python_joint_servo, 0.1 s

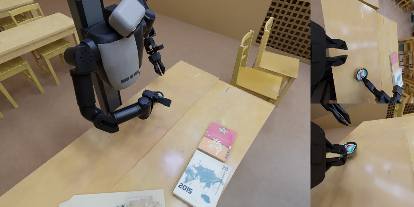R joints -27 -18 74 -98 -122 38 -52, 114 169 32, -30 56 -77, 19 -76 -62, 6. L joints 110 31 23 -127 30 -19 -1, 14 380 91, 60 -10 -79, -17 -99 0, 20. Camera 720 -579 1017, -43 53 -73, 78 63 0
right.servo_j([-0.469, -0.321, 1.284, -1.716, -2.135, 0.665, -0.902])
right.gripper.move(0.006)
left.servo_j([1.921, 0.540, 0.410, -2.220, 0.531, -0.331, -0.010])
left.gripper.move(0.020)

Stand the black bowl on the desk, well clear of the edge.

right.servo_j([-0.486, -0.308, 1.280, -1.698, -2.149, 0.669, -0.918])
right.gripper.move(0.000)
